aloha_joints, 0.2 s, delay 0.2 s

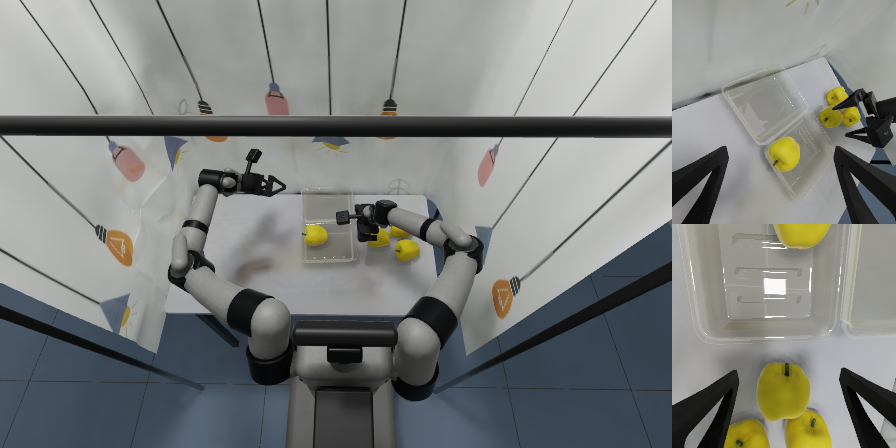R joints -72 29 -84 -82 21 28 -44, 493 -56 113, 10 22 -97, 99 9 13, 86. L joints -55 49 -38 -71 66 50 -46, 572 238 256, 37 -71 -60, -49 -70 52, 88. Camera -157 3 1252, 51 2 -86, 3 -100 -1
[-0.967, 0.857, -0.670, -1.235, 1.152, 0.874, -0.805, 0.98, -1.255, 0.504, -1.459, -1.423, 0.360, 0.494, -0.765, 0.96]

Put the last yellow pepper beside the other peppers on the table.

[-0.967, 0.857, -0.670, -1.235, 1.152, 0.874, -0.805, 1.00, -1.252, 0.298, -1.419, -1.344, 0.375, 0.660, -0.770, 0.97]
